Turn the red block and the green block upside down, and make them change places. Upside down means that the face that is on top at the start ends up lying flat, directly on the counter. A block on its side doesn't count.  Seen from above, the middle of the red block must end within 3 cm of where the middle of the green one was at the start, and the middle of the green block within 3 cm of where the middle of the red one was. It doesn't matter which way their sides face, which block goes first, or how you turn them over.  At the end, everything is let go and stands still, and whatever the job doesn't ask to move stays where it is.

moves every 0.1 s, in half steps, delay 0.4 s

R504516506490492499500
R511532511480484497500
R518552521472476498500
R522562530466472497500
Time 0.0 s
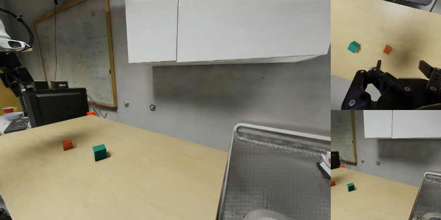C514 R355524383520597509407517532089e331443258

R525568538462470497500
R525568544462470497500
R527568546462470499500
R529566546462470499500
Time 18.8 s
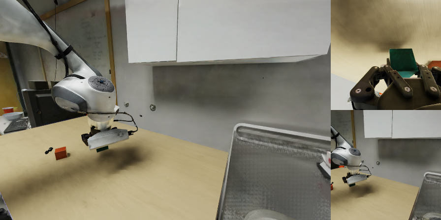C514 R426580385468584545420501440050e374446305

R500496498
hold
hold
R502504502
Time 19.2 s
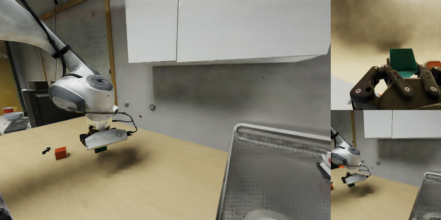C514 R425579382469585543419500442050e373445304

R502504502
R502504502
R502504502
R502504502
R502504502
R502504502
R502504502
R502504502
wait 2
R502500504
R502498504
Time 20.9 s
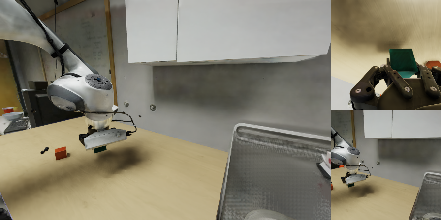C514 R425579382469585543419500442050e372445304

R496500506487498489490
R493498515474498480490
R484496527464500473490
R475490540462500469490
R471486542459500467490
R475484538459502467490
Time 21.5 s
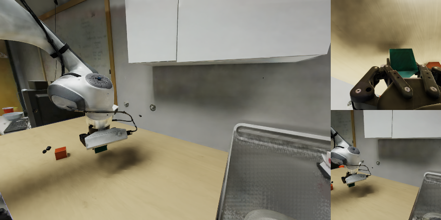C514 R426580382471587540419500441050e372445304

R478486534461504467490
R484490529461504465490
R488494527459504467490
R488500525458504469490
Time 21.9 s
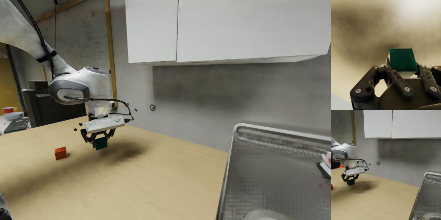C514 R424580386483596521421499439050e369445307

R490502527456504469490
R492504529453506467490
R494506531453506465490
R494506533453504465490
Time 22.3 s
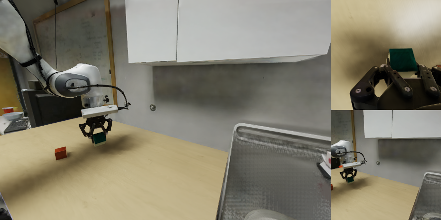C514 R420578392504600499422502438050e365446311

R496508532453504463490
R498510532451504463490
R498510532451504463490
R499512534451504461490
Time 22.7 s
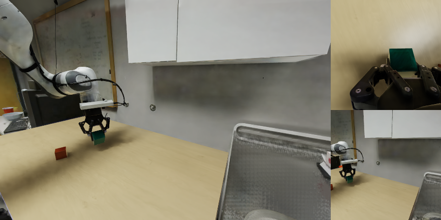C514 R417578397520595477422501437050e363450320

R499516534457504465490
R499518534464504469490
R500518528472504476490
R504516522478504480490
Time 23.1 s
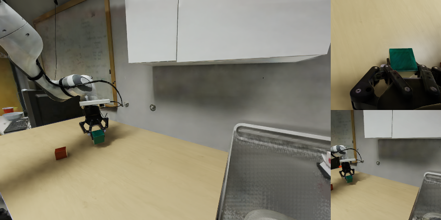C514 R415579401534585459423500436050e361457332

R507512512485504485490
R506508506491504489490
R504498500493504492490
R502496496495504492490
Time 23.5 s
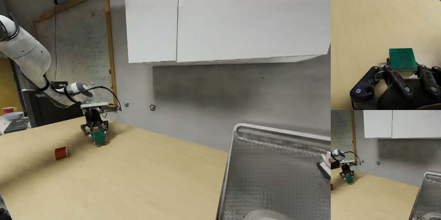C514 R413584406545570445423499436050e358471346

R500498494496504494490
R499504492496504494490
R499510492496504494490
R499510492496504494490
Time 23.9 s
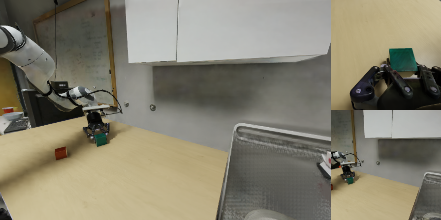C514 R414587408547567442423499436050e357476350

R499510490496502496490
R499510490496502496490
R499510490
R499510490
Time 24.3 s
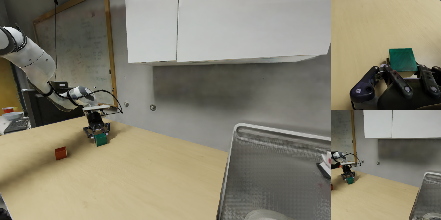C514 R414587408547566442423500437050e357477350

R499510490
R499510490
R499510490
R499508490496502496539
R499506490496502496539
R499504490496504498539
R498498494498504498530
R498472496500504498520
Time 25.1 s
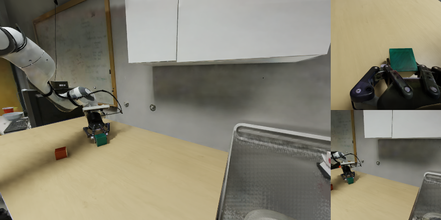C514 R414587408548566442423500437050e357477350

R496450496500502498510
R491424493
R489402487
R483388481
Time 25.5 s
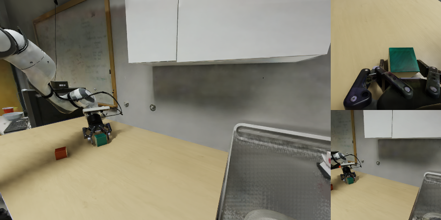C514 R414589408548565441423499437083e357478351

R476384476
R467388464
R459396455
R446410444
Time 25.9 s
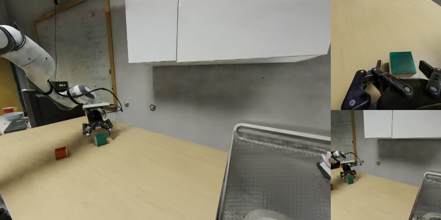C514 R414582409548565441422501438089e356476349

R437422434
R426444425
R420460420
R418482416
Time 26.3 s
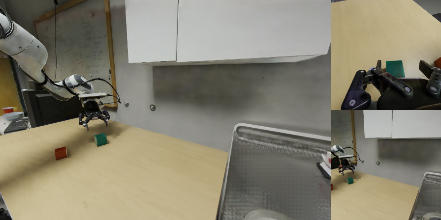C514 R411568408548565441421502438089e355469345

R415496414
R418512416
R420522420
R429528429
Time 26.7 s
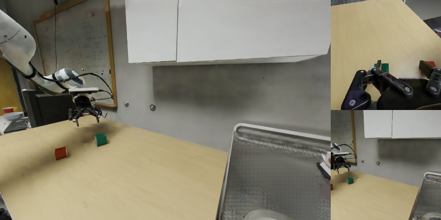C514 R402562402549564441423501436089e352462339

R437530436504504504500
R448526446504504504500
R456522453504504504500
R463516461506504504500
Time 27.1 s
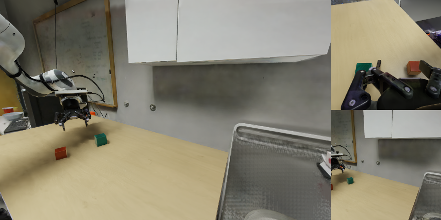C514 R393564394550562440423500436089e349458335

R467514466506504504500
R470510470506504504500
R472506472504504504500
R476502476504504504500
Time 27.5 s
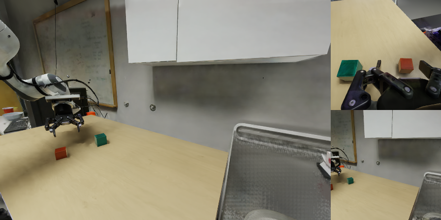C514 R385570388550562439423500437089e348457333

R476502476504504504500
R476502478506502504500
R476506476506502504500
R474506476504502504500
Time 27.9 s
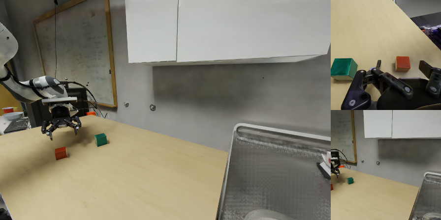C514 R383573386549562439423500437089e347456333

R478502476504504502500
R480498479504504502500
R483494483504504504500
R485494483504504504500
